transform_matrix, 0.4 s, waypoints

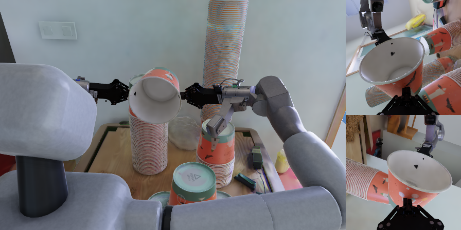R 457 -215 455, 36 91 -19, -23 28 93, 0. L 464 -57 453, 27 -94 -19, 25 26 -94, 0. Camera -281 -222 810, 86 4 -50, 5 -100 1
right matrix: -0.903 -0.227 0.365 0.457 0.297 0.284 0.912 -0.215 -0.311 0.932 -0.189 0.455; gripper: 0.000
left matrix: -0.932 0.245 0.268 0.464 -0.205 0.255 -0.945 -0.057 -0.300 -0.935 -0.187 0.453; gripper: 0.000

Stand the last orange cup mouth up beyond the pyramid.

right matrix: -0.937 0.022 0.350 0.443 0.346 0.214 0.913 -0.205 -0.055 0.977 -0.208 0.432
left matrix: -0.968 -0.005 0.250 0.451 -0.245 0.210 -0.947 -0.054 -0.047 -0.978 -0.204 0.429
